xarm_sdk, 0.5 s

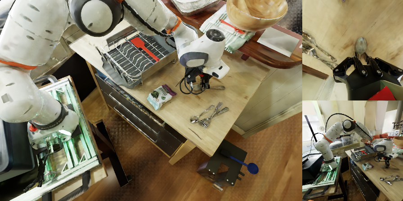R 713 -133 22, 11 -8 -99, 48 88 -1, 28. Camera 242 -420 777, 22 40 -89, 88 -47 0
arm.set_servo_cartesian([712.8, -133.4, 22.2, -179.3, 7.8, 151.2])
arm.set_gripper_position(286)

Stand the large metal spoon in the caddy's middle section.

arm.set_servo_cartesian([727.7, -138.3, 14.6, -180.0, 9.6, 150.6])
arm.set_gripper_position(0)
